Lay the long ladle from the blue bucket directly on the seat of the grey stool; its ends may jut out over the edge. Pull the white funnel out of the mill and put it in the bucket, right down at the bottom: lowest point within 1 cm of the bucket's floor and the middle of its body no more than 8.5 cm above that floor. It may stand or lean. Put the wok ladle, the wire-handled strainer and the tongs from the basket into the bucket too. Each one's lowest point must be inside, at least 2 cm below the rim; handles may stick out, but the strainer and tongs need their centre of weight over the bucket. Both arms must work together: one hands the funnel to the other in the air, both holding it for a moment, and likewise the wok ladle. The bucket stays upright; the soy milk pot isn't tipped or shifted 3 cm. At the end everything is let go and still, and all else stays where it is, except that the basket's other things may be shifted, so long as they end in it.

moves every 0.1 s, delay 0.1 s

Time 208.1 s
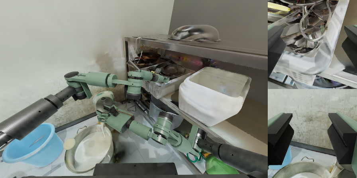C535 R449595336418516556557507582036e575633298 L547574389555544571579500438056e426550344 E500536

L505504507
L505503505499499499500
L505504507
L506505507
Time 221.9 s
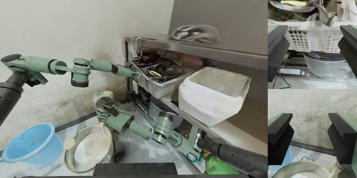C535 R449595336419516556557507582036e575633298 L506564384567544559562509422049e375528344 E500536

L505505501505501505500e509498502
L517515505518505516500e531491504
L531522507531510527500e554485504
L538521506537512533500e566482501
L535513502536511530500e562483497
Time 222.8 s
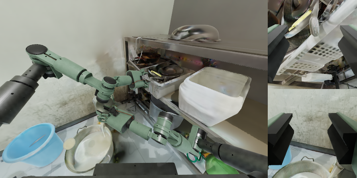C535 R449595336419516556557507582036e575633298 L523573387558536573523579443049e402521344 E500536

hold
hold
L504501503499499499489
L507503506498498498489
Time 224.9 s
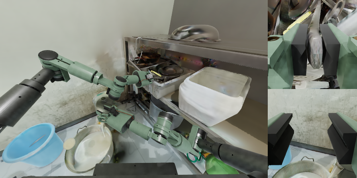C535 R449595336419516556557507582036e575633298 L532578397557536574529575441011e410524344 E500536

L505481505496500504490
L506476506496500504490
L507476506496500503490
L507476506496499503490
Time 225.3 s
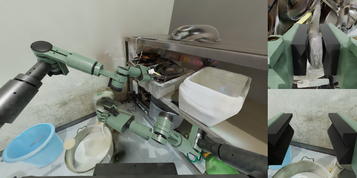C535 R449595336419516556557507582036e575633298 L534571400555545571523573436011e412515341 E500536

L507475506496499504490
L505473504496500503490
L504473501495500503490
L500474493496500502490
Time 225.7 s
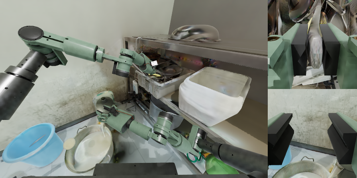C535 R449595336419516556557507582036e575633298 L535561402551553568519570431011e416505335 E500536

L496475486498500501490
L492478483
L490479481
L489479479
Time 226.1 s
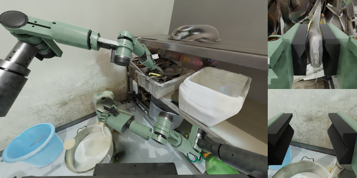C535 R449595336419516556557507582036e575633298 L533552395550555567518569430011e414496330 E500536

L489479478499499500490
L489479478
L489478477
L488477476
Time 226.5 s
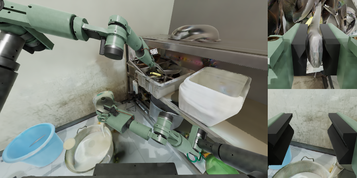C535 R449595336419516556557507582036e575633298 L528543385550556567518568429011e409490326 E500536

L488477476
L488473478
L488470478
L488467479
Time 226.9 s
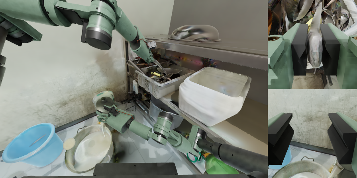C535 R449595336419516556557507582036e575633298 L523533375550556566518568429011e404483321 E500536

L487466480
L487463481
L487460481
L481458482502498503490
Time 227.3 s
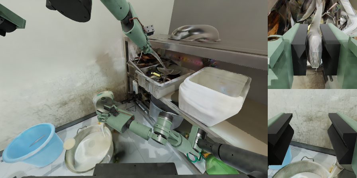C535 R449595336419516556557507582036e575633298 L517518366549556567518569429011e399476314 E500536

L475458483504497506490
L468460483506495510490
L462462482507493514490
L461463482508492515490
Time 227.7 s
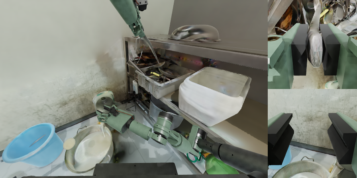C535 R449595336419516556557507582036e575633298 L502500360535557575512576436011e398468302 E500536

L462463481508492514490
L468469484507494511490
L475475488505495509490
L487487494503497505490
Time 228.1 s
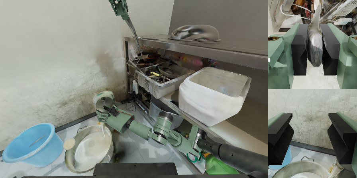C535 R449595336419516556557507582036e575633298 L489487353518554583503584445011e400462291 E500536

L497497498
hold
hold
hold
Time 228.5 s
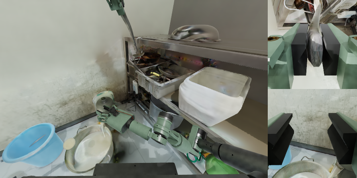C535 R449595336419516556557507582036e575633298 L488486352516553583502584446011e401462291 E500536

L497525504496501507490e503503508
L484589511487504524490e509513527
L461657509475508542490e514525548
L470606503482505527490e510519533
L453612487478506530490e510524536
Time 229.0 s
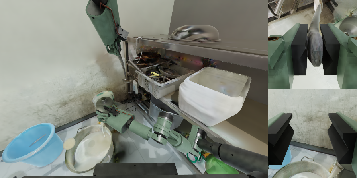C535 R450595336419516556557507582036e575633298 L477530355495574567466562429011e405469303 E500536

L420650467467514545490e514538550
L444595473477508528490e509526533
L453562473482506520490e506522524
L452556471482507520490e506522522
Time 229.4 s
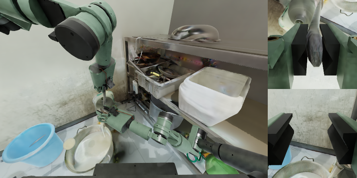C535 R449595336419516556557507582036e575633298 L452573344466584542437512423011e408479316 E500536

L473529483490503510490e503513513
L496504498
hold
hold
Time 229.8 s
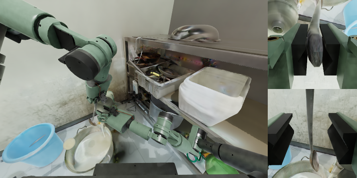C535 R449595336419516556557507582036e575633299 L445581340459584535434499425011e409483320 E500536

hold
R495501503498500499490
R490502506497500498490
R489501506498499498493
R490501506e495488518
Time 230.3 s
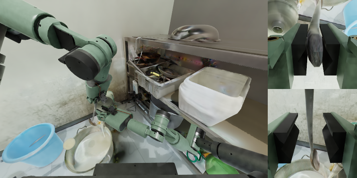C535 R446596338419519555557508582024e573631301 L445581340459584535434499425011e409483320 E500536

R491501506e498488519
R492501506500500499500
R493502505
R494502504
